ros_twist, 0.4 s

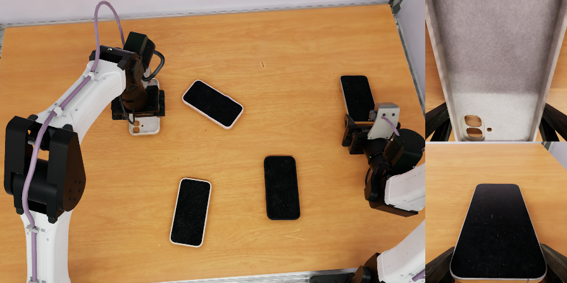R 381 -393 27, 90 -6 -43, -6 -100 3, 72. L 440 145 20, 4 -2 -100, -1 -100 2, 75. Camera 58 -6 816, 35 -2 -94, -7 -100 -1

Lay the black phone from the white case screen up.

right_twist: {linear: {x: 0.001, y: 0.000, z: -0.040}, angular: {x: 0.00, y: 0.00, z: -0.01}}
right_gripper: {position: 0.060}
left_twist: {linear: {x: 0.002, y: -0.001, z: 0.000}, angular: {x: 0.00, y: 0.00, z: 0.00}}
left_gripper: {position: 0.060}
